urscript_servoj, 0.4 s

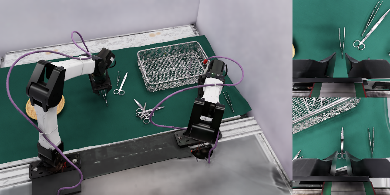R joints -32 46 24 -35 -8 -12, 169 -390 51, 53 -16 -83, -31 -95 -1, 29. L joints -42 107 76 -41 -17 -43, 307 68 56, 41 3 -91, 8 -100 0, 34. Camera -510 49 1008, 60 -14 -78, -23 -97 0
servoj([-0.5591, 0.8042, 0.4128, -0.6132, -0.1455, -0.2043]) # right
rq_move(174) # right
servoj([-0.7315, 1.8734, 1.3224, -0.7196, -0.2972, -0.7569]) # left
rq_move(160) # left

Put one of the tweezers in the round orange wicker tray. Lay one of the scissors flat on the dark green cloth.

servoj([-0.5538, 0.8506, 0.3611, -0.4999, -0.1354, -0.1833]) # right
rq_move(173) # right
servoj([-0.7384, 1.9188, 1.2739, -0.6376, -0.3084, -0.7784]) # left
rq_move(162) # left
